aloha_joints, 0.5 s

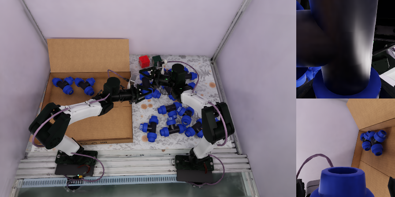R joints 23 96 59 26 -50 64, 373 -8 252, 28 95 -14, 24 -21 -95, 92. L joints -37 86 44 32 39 -72, 275 -34 240, 23 -96 -13, -16 -17 97, 55. Camera -182 3 989, 50 -5 -87, 3 -100 7
[-0.648, 1.494, 0.767, 0.560, 0.688, -1.261, 0.59, 0.407, 1.678, 1.025, 0.446, -0.870, 1.115, 0.99]

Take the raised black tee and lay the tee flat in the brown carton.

[-0.459, 1.455, 0.794, 0.370, 0.753, -1.192, 0.43, 0.332, 1.573, 0.971, 0.252, -0.908, 1.069, 1.00]
